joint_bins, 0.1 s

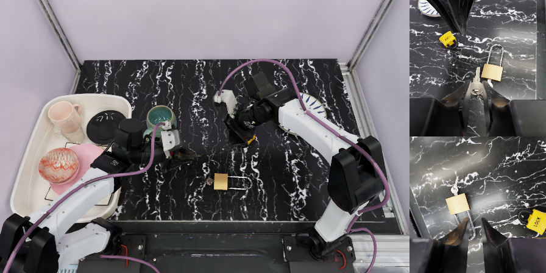R joints 29 98 80 -45 -33 -29, 295 -51 157, 6 66 -75, 92 -33 -21, 16. L joints -26 61 33 3 48 24, 223 71 191, 23 -93 -29, -97 -21 -10, 18. Camera -176 11 962, 51 2 -86, 1 -100 -2

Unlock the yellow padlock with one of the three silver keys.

130 131 131 125 138 140 59 128 129 129 126 128 129 0
